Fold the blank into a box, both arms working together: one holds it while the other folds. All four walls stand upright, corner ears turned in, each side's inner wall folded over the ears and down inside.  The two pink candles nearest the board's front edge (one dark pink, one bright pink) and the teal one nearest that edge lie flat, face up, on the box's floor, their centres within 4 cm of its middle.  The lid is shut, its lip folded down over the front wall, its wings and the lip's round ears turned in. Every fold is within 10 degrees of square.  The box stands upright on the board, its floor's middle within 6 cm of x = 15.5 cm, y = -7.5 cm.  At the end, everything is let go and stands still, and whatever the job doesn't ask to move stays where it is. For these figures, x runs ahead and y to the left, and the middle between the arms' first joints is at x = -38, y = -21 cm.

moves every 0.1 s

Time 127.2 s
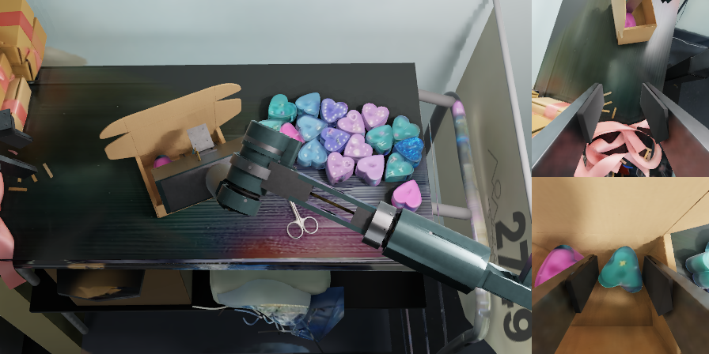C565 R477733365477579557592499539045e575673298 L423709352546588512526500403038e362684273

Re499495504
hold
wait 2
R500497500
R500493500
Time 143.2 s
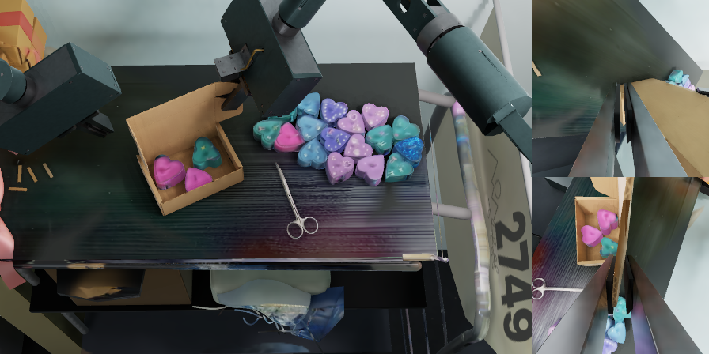C565 R487711375454588488463494593007e569640314 L448712366535591523583458536002e405693280

L537499512e504489516
R500500499499508500500 L529499501e496493510
R500500497499517501500 L516498493
R504504494499529501500e543558489 L509499491
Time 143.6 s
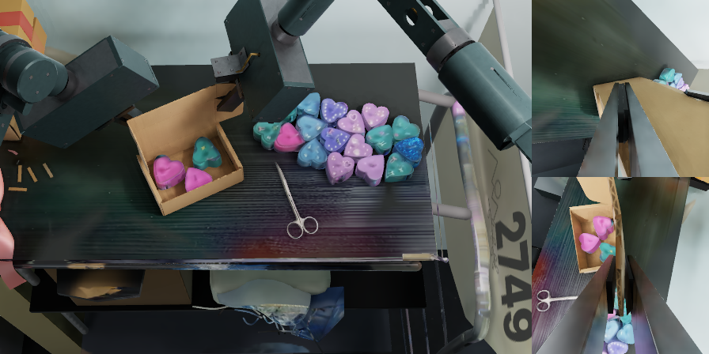C565 R486711374452588495481495598007e576649313 L458712368536590523583458536000e406691283

R504504492498540502500e540557483 L506499491
R500502491498543504500 L502499495e485498503
R499503490498543503500 L501498498e482496506
R497502490498543503500 L499498499
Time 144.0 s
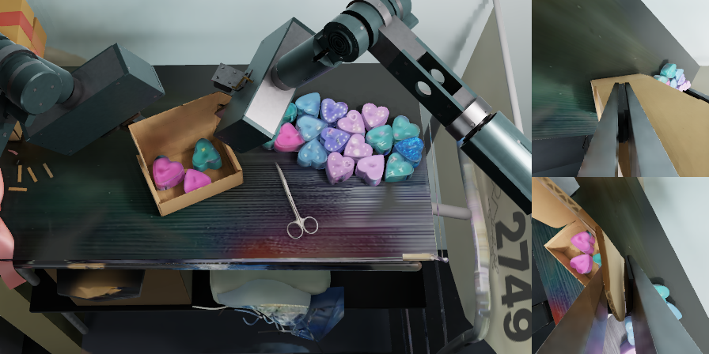C565 R486712371455586525546499589007e587666307 L459713366536591523584458536000e404691282

R495500491498542504500 L500499498
R493499492498542504500 L501499499
R491498492498542504500 L501499499
R490498493499531503495 Le489497504
